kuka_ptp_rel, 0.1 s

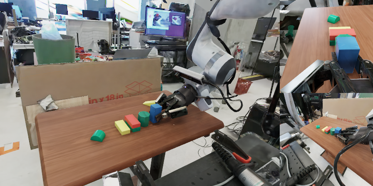R joints -23 58 -3 -94 58 97 26, 543 -25 31, -2 93 -38, 100 1 -2, 29. Camera 121 301 339, 78 -47 -40, -49 -87 8

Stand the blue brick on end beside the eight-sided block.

PTP_REL {A1 -0.07, A2 -0.06, A3 0.13, A4 -0.09, A5 -0.08, A6 0.17, A7 -0.07}
GRIP(0.3)
